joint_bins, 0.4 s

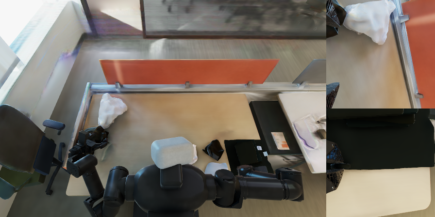R joints 122 -85 -61 -123 -164 -48 -30, 154 -575 23, 4 -38 -92, -100 -1 -4, 9. L joints 11 16 45 -132 -17 55 -81, 383 440 258, 76 -32 -57, -40 -92 -1, 92. Camera -134 37 1366, 55 -1 -83, -1 -100 1

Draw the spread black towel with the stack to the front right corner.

132 134 134 122 126 125 137 0 128 128 128 128 128 128 128 255
